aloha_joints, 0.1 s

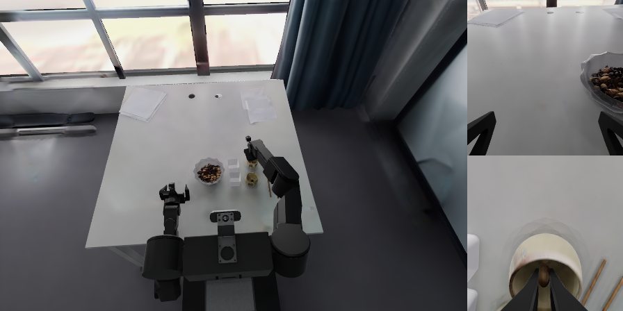R joints -63 12 73 -31 -68 -3 66, 626 -170 58, 12 4 -99, 27 -96 0, 10. L joints -6 -8 4 107 7 -2 -32, 433 254 126, 94 0 -34, -1 -100 -3, 99. Camera -176 -9 1321, 55 -3 -83, -6 -100 0
[-0.103, -0.139, 0.061, 1.868, 0.125, -0.038, -0.551, 0.99, -1.101, 0.204, 1.272, -0.539, -1.185, -0.053, 1.150, 0.10]

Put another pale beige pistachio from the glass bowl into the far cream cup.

[-0.103, -0.139, 0.061, 1.868, 0.125, -0.038, -0.551, 0.99, -1.100, 0.185, 1.276, -0.496, -1.183, -0.043, 1.136, 0.25]
